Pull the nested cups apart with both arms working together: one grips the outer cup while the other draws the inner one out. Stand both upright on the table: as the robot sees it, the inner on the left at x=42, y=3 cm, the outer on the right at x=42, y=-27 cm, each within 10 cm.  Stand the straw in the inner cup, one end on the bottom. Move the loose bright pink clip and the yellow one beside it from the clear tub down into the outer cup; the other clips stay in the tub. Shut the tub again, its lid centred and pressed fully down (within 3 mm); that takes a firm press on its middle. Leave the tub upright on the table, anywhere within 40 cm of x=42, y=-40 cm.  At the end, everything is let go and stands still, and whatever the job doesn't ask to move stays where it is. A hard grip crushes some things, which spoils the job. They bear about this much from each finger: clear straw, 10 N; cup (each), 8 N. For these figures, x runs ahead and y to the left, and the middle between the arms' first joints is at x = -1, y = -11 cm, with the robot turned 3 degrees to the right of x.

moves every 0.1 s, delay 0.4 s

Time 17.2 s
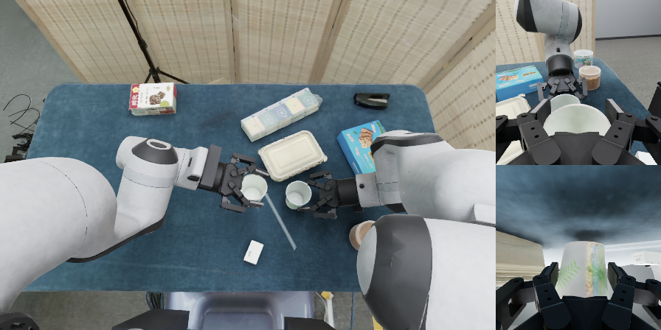C570 R536696297411545500500499400059e553566245 L509664294593531481480502402067e439551230

L480510500500507500500
L477512498500509501500
L465516499499510500500
L473511502500506499500
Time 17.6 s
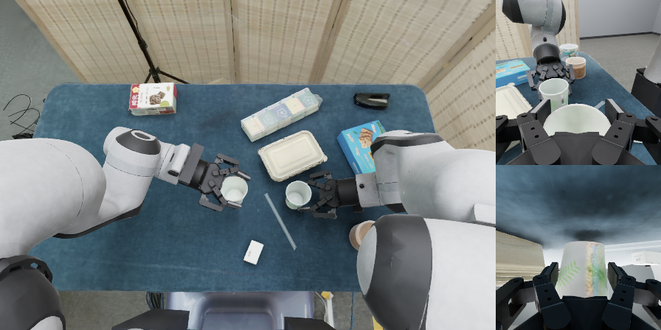C570 R536696297411545500500499400059e553566245 L497669293590531470468501405067e437555237

R500503500 L478510499500508500500
R500506500 L476511498500511501500
R500508500 L472514500499510500500
R500509501 L469514501499510499500
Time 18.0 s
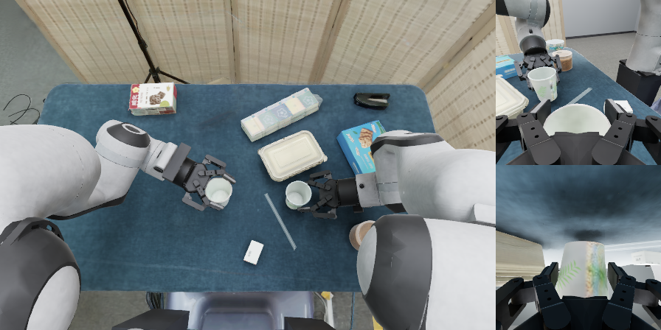C570 R536696297411545500500499400059e553566245 L488673293587531461459501409067e436559243

R500508501 L471514497500512500500
R500507501 L478510500500510501500
R500504501500501500526 L483510501500506500500
R500501501500501500526 L486511499500505500500
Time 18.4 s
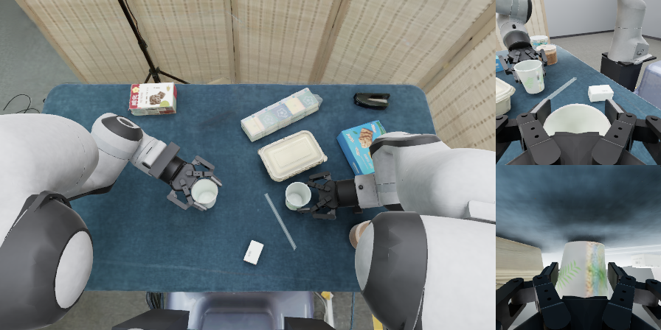C570 R536698296411545500500499400059e553568246 L476678292581530450447500415067e434565250

R501501501500500500522 L490514500499504500500
R500501500500500499513 L495515502
R510498500 L500509501500500499518
R517495499 L501503501501500500518
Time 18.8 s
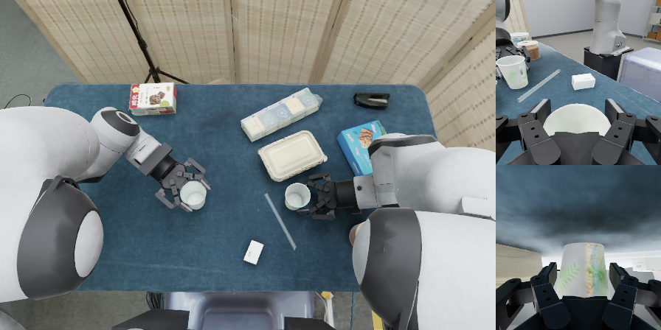C570 R536699297411545500500499400067e553569247 L467682291574531440437500422067e433570255

R520493500 L499500501501500500515
R511495500 L499501500500500500507
R506498500
R506498500
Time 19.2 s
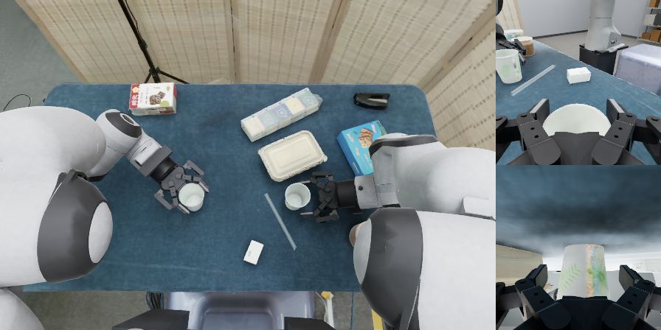C570 R538699297411546500500500400085e554569247 L466687291573530438435500424074e433574258

R510498500
R510497499
R507498499
R506498500
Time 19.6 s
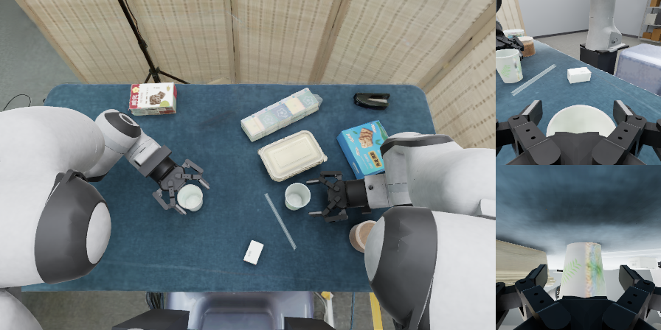C570 R543698297411546500499500400085e556568247 L465686291573530439436500423085e433574258

R507498500
R506499500
R503500500
hold
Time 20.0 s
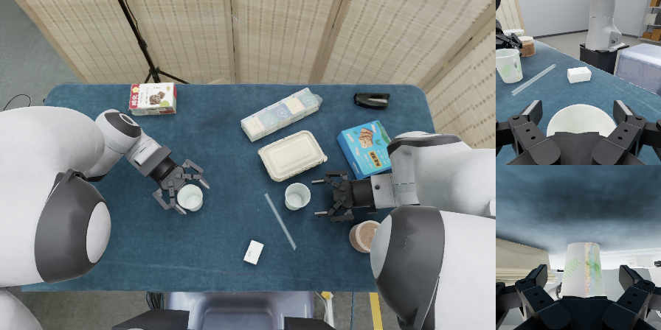C570 R546697297411546501499500400085e558568246 L465687291573530439436500423085e433574258

hold
hold
hold
hold
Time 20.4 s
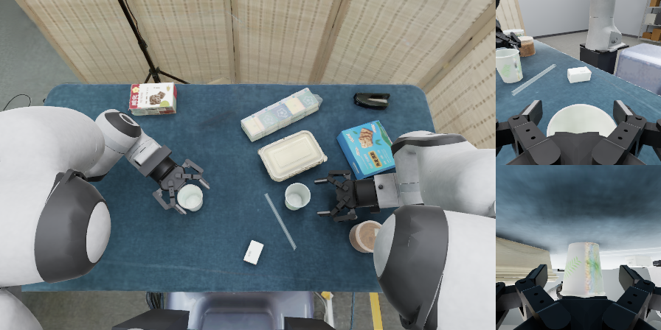C570 R548696297411546500499500400085e558567245 L465687291573530439436500424085e433573257

R511482508499507500500 L501484500
R521463515498515499500 L502468500
R525456515498517498500 L510469499498499502460
R519466509498514498500 L517484497496498504460
R513480507497510498500 L522499495495498503460
R516479508498512498500 L529502497494497504460
R520473507498514498500 L532500498493496506460
R517477503498512499500 L531501498494497505468
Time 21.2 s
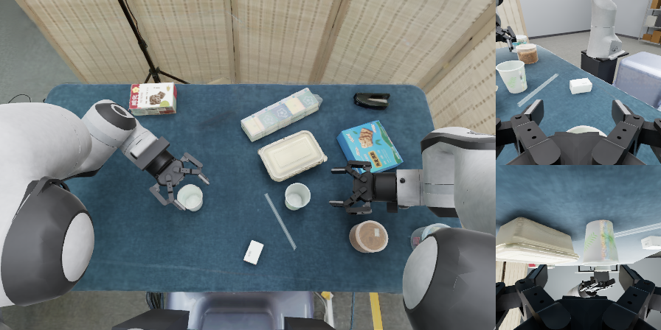C570 R557682302413547516481497402085e560560237 L468677292573531439436497423077e432568253

R518480502498512498500 L530501497494497505478
R522481502497514498500 L527500498492495506487
R517482501499511498500 L520500498494496505500
R518483497499511499500 L524500497494497505500
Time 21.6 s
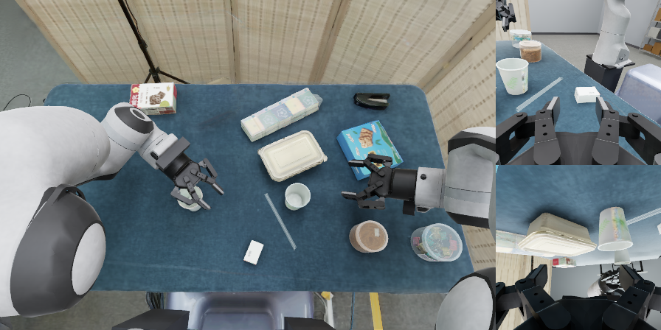C570 R564673305418550529463494407085e561553227 L480677290573530438440486422040e436568252

R523487497496514498500 L530498498492496506500
R519487497498511498500 L524498499494497504500
R516487493499510499500 L525498498495497504500
R521493492497513499500 L526497499492495506500
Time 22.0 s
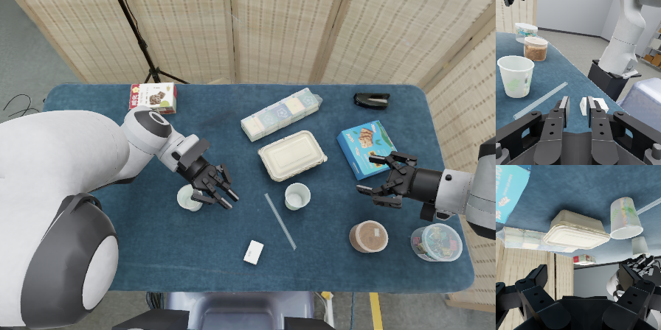C570 R572665306425552540449493414085e561548217 L489678289573529439444475421022e440568252

R521492493499512498500 L528497498494497505500
R518490491499510499500 L531497497495498505500
R520496489497511498500 L530495499493496505500
R522496488498511498500 L530496499494496504500
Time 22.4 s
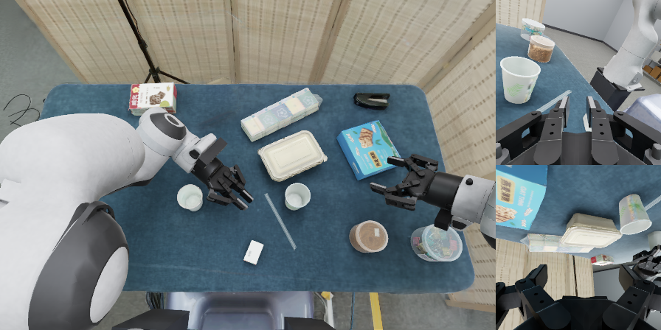C570 R582660304435556551434490426085e562545207 L500677289574529440452461422022e443568250

R520494486499511499500 L533496497494497505500
R520498486498511499500 L533495498493497505500
R522501485497512498500 L535494498493497505500
R511499491498507499500 L521498499497498503500
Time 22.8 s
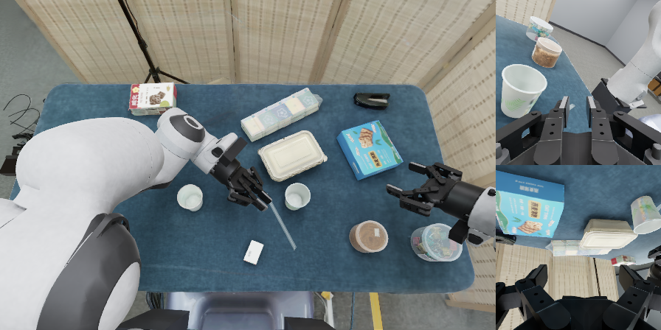C570 R591657301446559560422490439085e563543198 L513676287575528440458450424022e447568249

R510500490499506499500 L521498499497498503500
R514503488498509499500 L526495500494497504500
R520503484498512498500 L537494498494497504500
R511500489499508499500 L528497498496498503500
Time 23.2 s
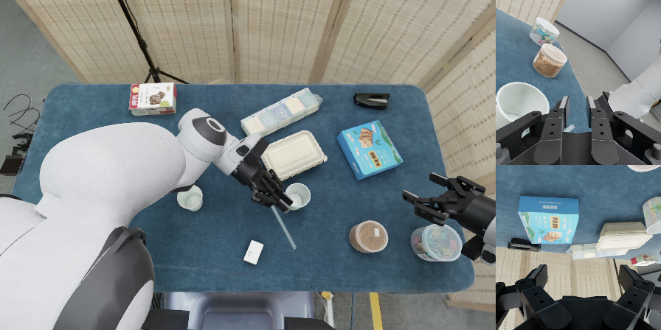C570 R600656296457561566413490452085e563542190 L527674286575528440465441428022e451568248

R511503488499508499500 L524498499495497504500
R516508483498512498500 L526496500493496505500
R516508481498512498500 L531496498494497505500
R512508481498511498500 L533499497494497505500
